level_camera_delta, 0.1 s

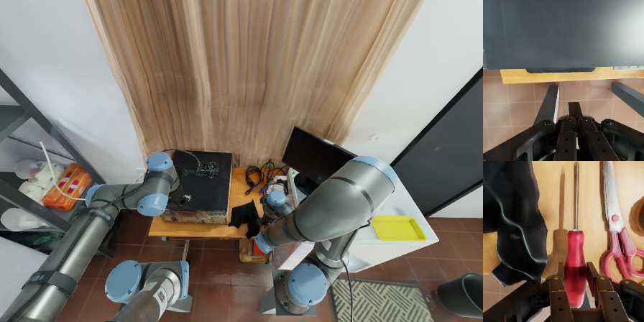R 178 1025 414, 1 100 0, 99 -1 13, 29. L -250 779 399, 1 100 1, 100 0 -4, 1. Camera 1075, 2 76 65, 100 -3 0

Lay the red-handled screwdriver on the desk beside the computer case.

R483472492503467497471 L467441513509499500499
